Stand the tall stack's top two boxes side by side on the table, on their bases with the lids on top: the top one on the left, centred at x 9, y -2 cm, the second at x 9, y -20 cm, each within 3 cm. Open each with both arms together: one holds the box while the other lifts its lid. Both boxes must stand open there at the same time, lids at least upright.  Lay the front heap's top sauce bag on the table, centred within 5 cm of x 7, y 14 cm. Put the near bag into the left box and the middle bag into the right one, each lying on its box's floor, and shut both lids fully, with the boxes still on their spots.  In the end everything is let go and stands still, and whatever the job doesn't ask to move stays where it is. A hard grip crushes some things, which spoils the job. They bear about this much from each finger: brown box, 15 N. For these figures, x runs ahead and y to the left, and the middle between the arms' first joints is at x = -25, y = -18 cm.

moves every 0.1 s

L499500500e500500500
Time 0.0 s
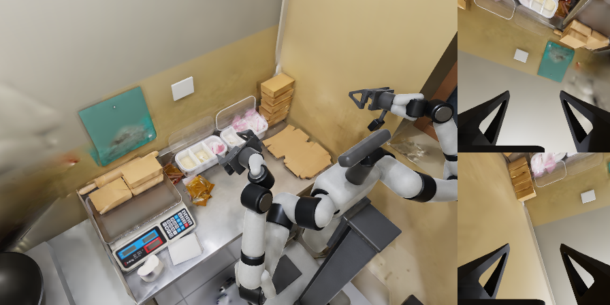C551 R614686463449536578414472457089e690719383 L497687404445537575432533435089e517733312

L498498501e499500501
L494496501502500499500e497500502
L490494500503500498500e496501503
L487490499505501498500e495501504
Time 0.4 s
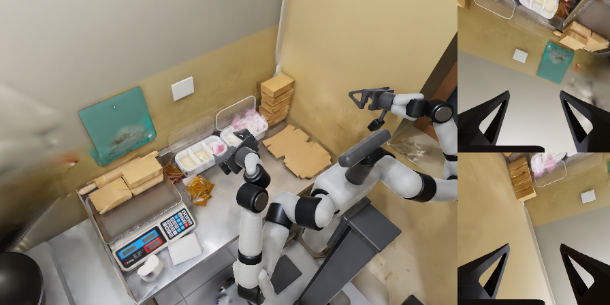C551 R614686463449536578414472457089e690719383 L494687405447538576433536435089e516733313

L483488499506501498500e494501505
L480488500506501497500e493500506
L478488500506501496500e491500507
L475489501506500496500e491500508
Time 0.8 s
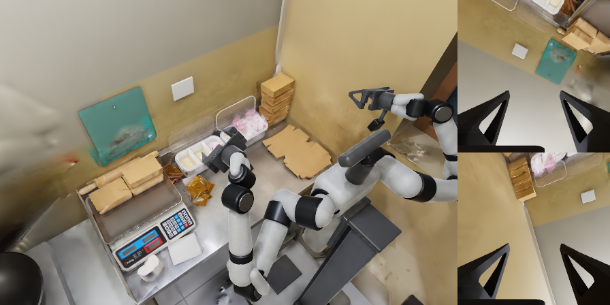C551 R614686463449536578414472457089e690719383 L485684405449536578435544438089e514734315

L472489501507500496500e490501509
L470491502507501496500e490501510
L468492503507501495500e489500511
L467495506507501494500e488499512
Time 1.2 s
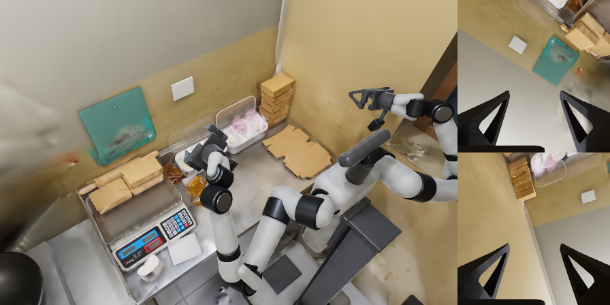C551 R614686463449536578414472457089e690719383 L472683407453535581439554442089e510734319

L466497508506501494500e487499513
L465501510505502494500e487499514
L465503512505502494500e487498515
L467507515504502493500e487498516
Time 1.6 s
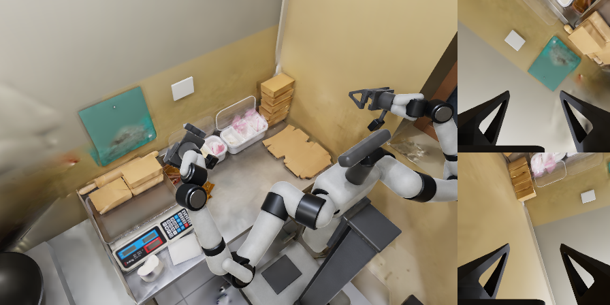C551 R614686463449536578414472457089e690719383 L457687412458536584445563445089e505734325

L469511519503503493500e487497517
L471514523502503494500e487496518
L474518526501503494500e488495518
L479522530499504494500e488494519
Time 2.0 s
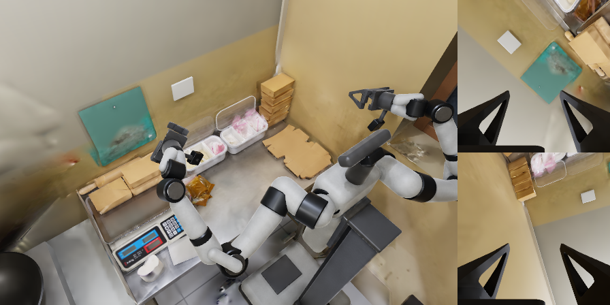C551 R614686463449536578414472457089e690719383 L445698423466541585451569447089e500733332

L482525532498505494500e488493520
L487527534497506494500e489492520
L493529535496506495500e490491520
L498532536495506496500e491490520
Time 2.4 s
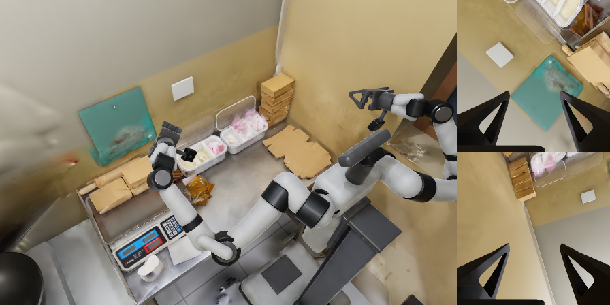C551 R614686463449536578414472457089e690719383 L441714437477551583453569445089e496730340

L503534536493507497500e492489520
L508536534492508497500e492487521
L512535532491509498500e493486520
L514536529490509499500e494486520
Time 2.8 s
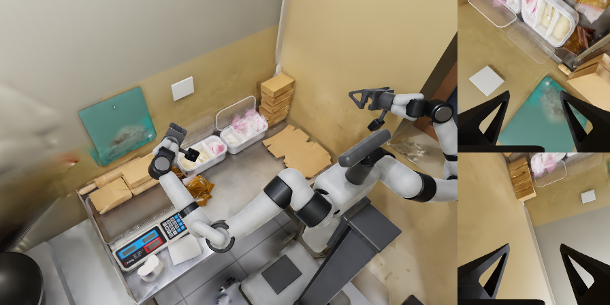C551 R614686463449536578414472457089e690719383 L445734451490564576450563440089e493726348

L517537525489509500500e495486519
L520536521489509501500e497486517
L520536515488509502500e497485516
L519536510488510503500e498485516
